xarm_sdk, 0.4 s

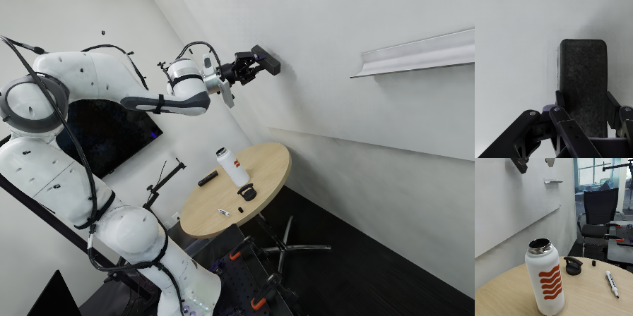R 649 195 505, 94 -24 -25, -1 72 -70, 43. Camera 261 -606 593, 13 92 -36, 77 -32 -55
arm.set_servo_cartesian([649.0, 195.3, 505.4, -110.0, 42.1, -117.9])
arm.set_gripper_position(419)

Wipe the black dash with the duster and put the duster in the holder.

arm.set_servo_cartesian([651.3, 197.5, 511.6, -108.5, 42.1, -116.7])
arm.set_gripper_position(29)
